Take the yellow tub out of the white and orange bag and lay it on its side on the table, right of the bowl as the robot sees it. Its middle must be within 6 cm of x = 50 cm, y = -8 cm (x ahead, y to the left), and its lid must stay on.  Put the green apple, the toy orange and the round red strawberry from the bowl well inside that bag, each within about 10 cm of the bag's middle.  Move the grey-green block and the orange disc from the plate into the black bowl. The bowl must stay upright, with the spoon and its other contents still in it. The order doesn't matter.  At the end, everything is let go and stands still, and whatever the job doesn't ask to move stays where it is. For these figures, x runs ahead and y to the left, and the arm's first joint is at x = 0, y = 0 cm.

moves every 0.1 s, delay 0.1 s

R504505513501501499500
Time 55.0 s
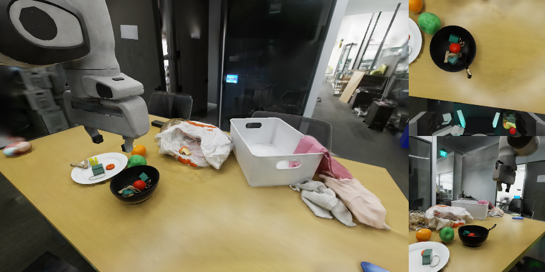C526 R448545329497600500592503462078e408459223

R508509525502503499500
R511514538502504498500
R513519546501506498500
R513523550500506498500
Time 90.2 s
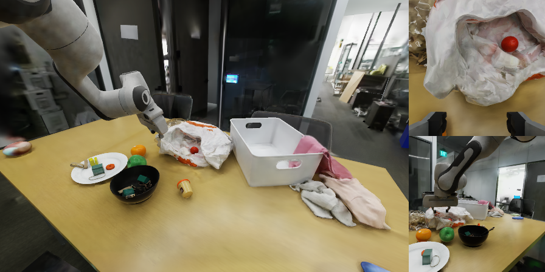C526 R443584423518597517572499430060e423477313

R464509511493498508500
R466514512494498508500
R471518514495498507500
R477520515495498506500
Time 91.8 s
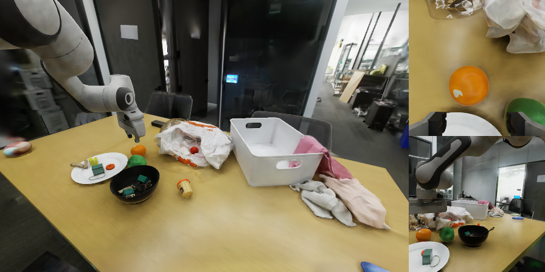C526 R415590422501600500574499433060e420483318

R506508514
R506507513
R506505510
R505502506
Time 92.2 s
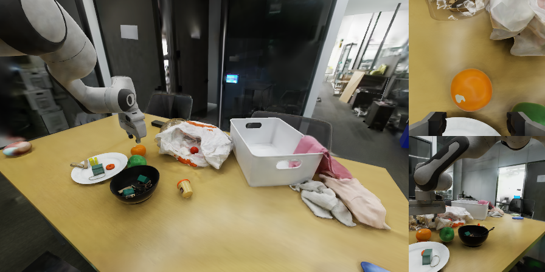C526 R416592425500600500575500433060e420485320

R503499503
R500497500
R499497498
R498498497
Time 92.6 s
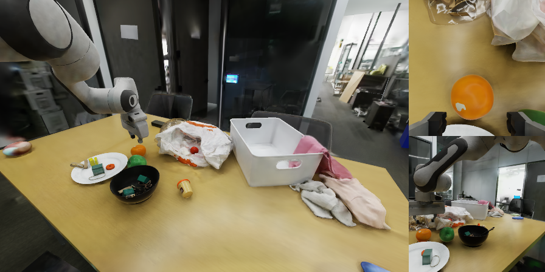C526 R417593427500600500574500433060e420487321

R498498497
R498498497
R499498497
R499498497
R499498497
R499498497
R500498497
R500498497
R501498497
R501499497
R501500498
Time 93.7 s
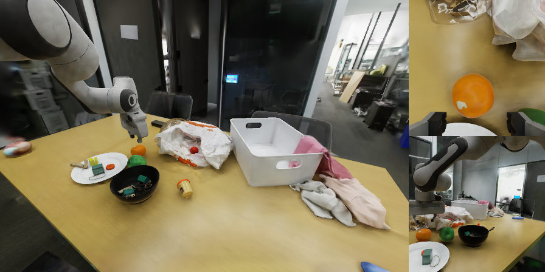C526 R416593426500600500575500433060e420486321

hold
hold
hold
hold
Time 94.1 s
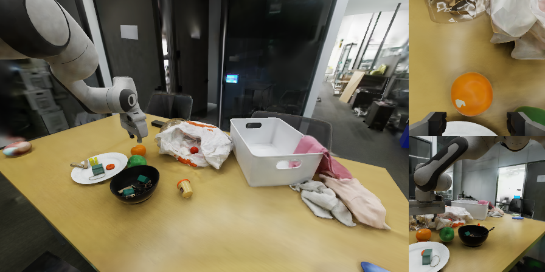C526 R416592426500600500575500433060e420486320

R500511506501500500517
R499521510501500500517
R498522511501500500511
R498528513
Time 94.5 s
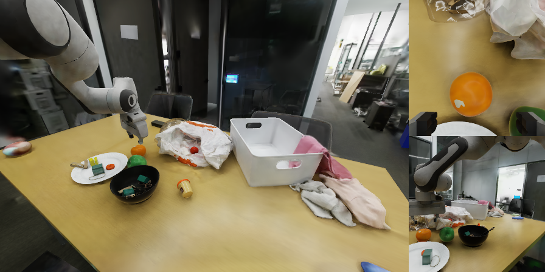C526 R417593425500600500575499433079e420486321

R498530515
R498526516
R498525516
R498523515
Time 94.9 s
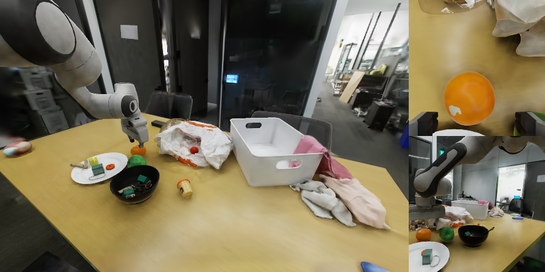C526 R416599425500600499574499433077e420489322

R498521515
R498520514
R498517514
R499516513
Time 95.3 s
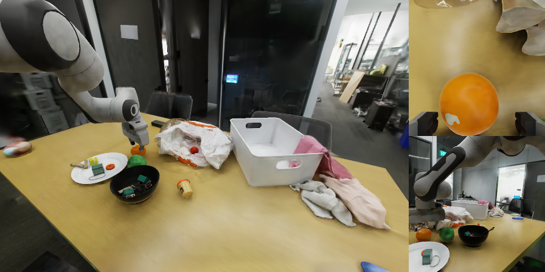C526 R416603425500600499574499433077e420491324

R499516512
R499517511
R499517511
R499515511
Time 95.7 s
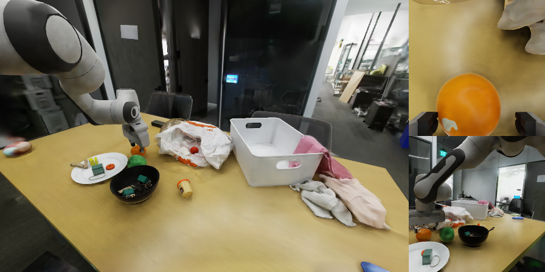C526 R416605425500600499574499433077e420492324

R499513511
R499512511
R499512511
R499511510
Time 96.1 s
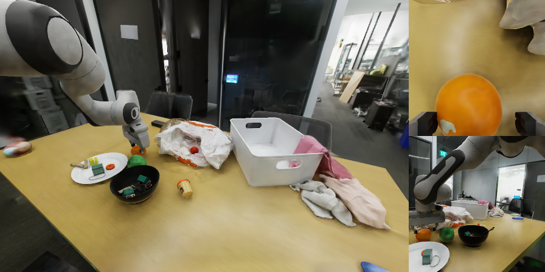C526 R416606426500600500575500433077e420493325

R500510507
R502509503
R503507500
R504506499
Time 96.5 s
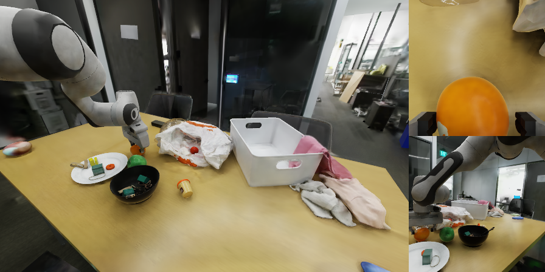C526 R415607428500600502575501434077e420495326

R504506498
R503504499
hold
R497494503
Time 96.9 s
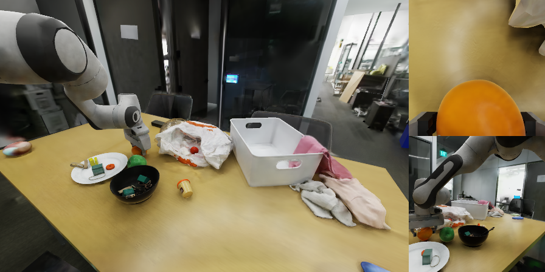C526 R417610427501600500574500433077e420497327

R497492503
R497493502
R498495499
R499497498
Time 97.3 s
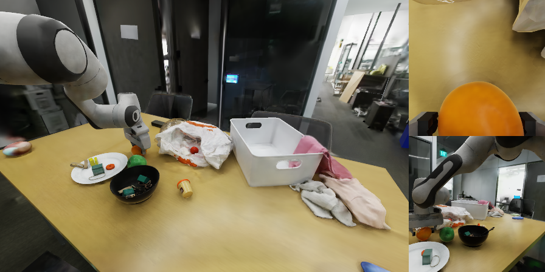C526 R416609429501600501575500433077e420497327

R499498497
R500498497
R500498497
R500498497
R500498497
R501498497
R501499496
R501499496
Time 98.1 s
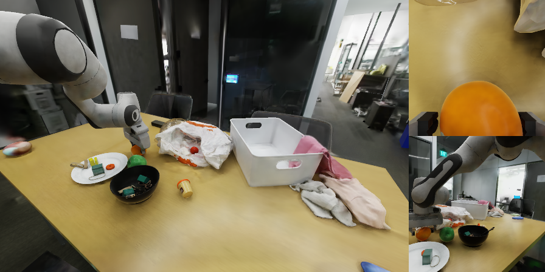C526 R416609429500600501574501433077e420497327

R501500497
R501500498
hold
hold
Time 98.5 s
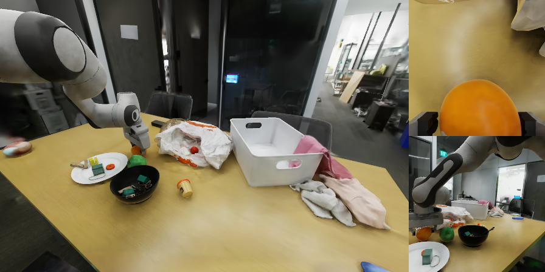C526 R416609428500600501574500433077e420496326

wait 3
R500500500500500500495
R500500500500500500495
R500500500500500500491
R501500500500500500491
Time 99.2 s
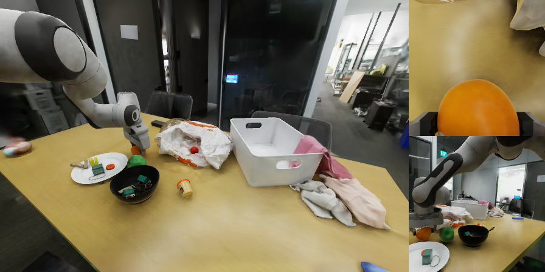C526 R416609428500600501574501433073e420496326

R501500500500500500491
R501500500500500500491
R500500500500500500495
R500500500500500500495
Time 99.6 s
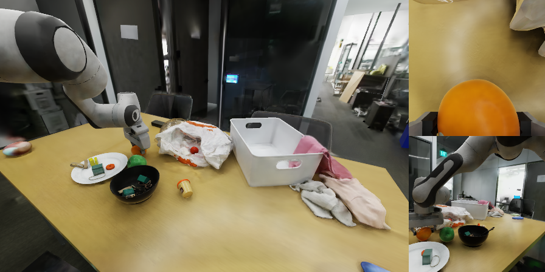C526 R416609428500600501574501433070e420496326

R500487500501500500495
R500474500501500500506
R503454500505500500500
R506438499508500500500
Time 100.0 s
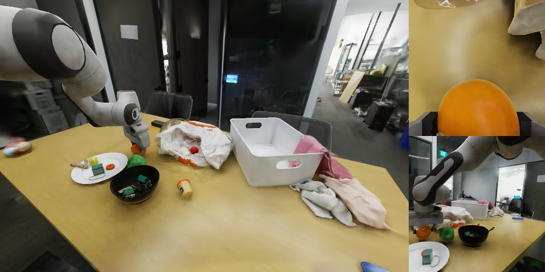C526 R416605429500600502574501433070e420494325

R519433495511500500500
R531434492513500500500
R540450490513499500500
R545466489512499500500
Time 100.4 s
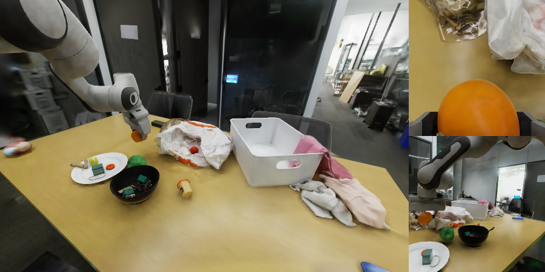C526 R422585429501599512573508433070e422483318

R544478491511499500500
R543488493510499501500
R543492495510499501500
R543493496510499502500
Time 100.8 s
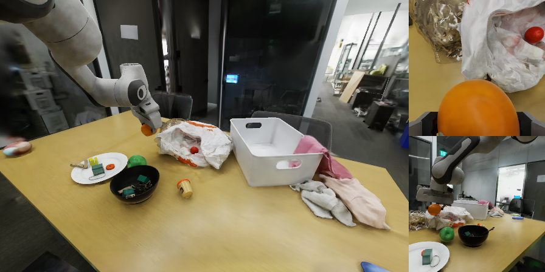C526 R436577426502598522574513434070e427476311

R544496497510499502500
R545499497510499502500
R545501497510499501500
R545507498511499501500
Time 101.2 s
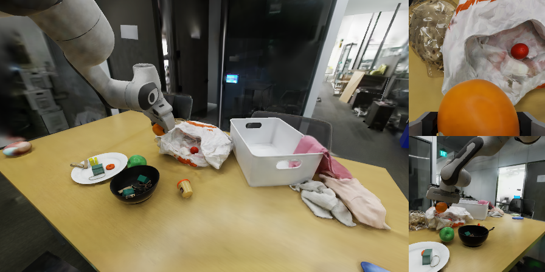C526 R451576425502595530574519435070e432474309

R544511499511500501500
R543516501511500501500
R540525508511500501500
R536534515512500501500
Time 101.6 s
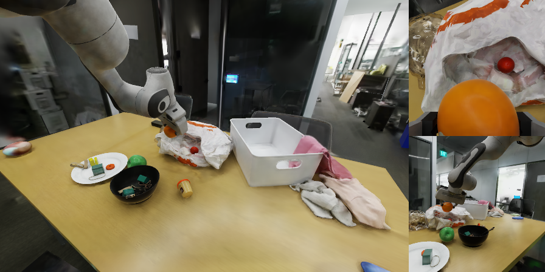C526 R464578422502592538574525437070e439475308

R533541521512500501500
R525547528512500501500
R519547533511500500500
R514540533509501500500
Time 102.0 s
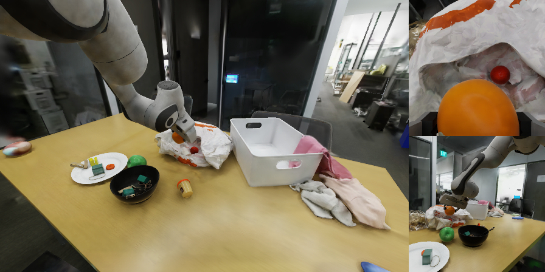C526 R472587424501588547574531440070e446481311

R510536533507501500500
R508531530505501500500
R508526528504500500500
R507521524503500500500
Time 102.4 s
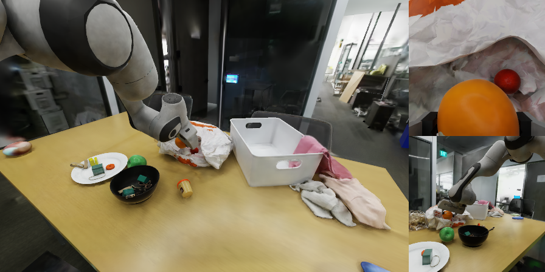C526 R473596429501586550574534441070e450490316

R507520521503500499500
R506519519
R506519518
R506519517
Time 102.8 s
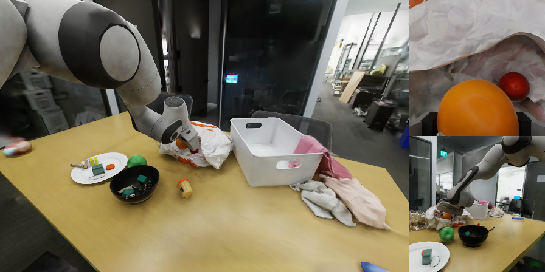C526 R473599433500586551573535441070e451494318

R507519516
R507519516
R507517515
R507515513
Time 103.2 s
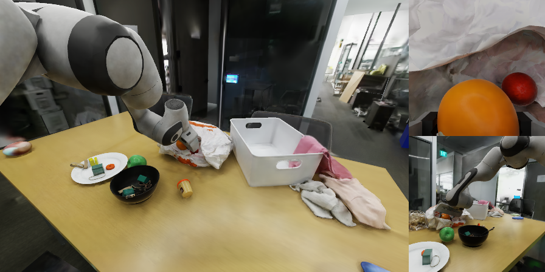C526 R473602434500586551573535442070e451497320

R507513512
R507511510
R507510510
R507510509
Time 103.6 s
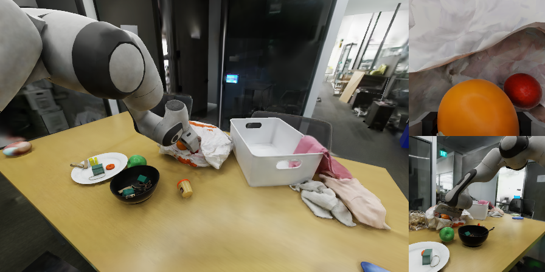C526 R473603435499586551573536442070e451498320

R507510509
R506510508
R504507507
R502503505
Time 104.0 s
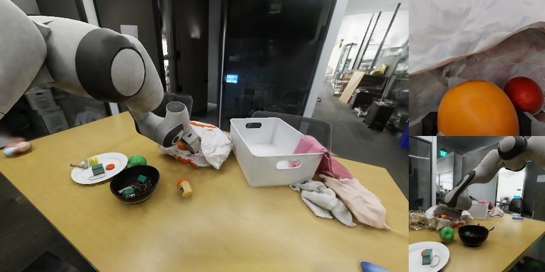C526 R475605436501586552574534442070e451500322

R501500503
R501497500
R501497499
R500497498
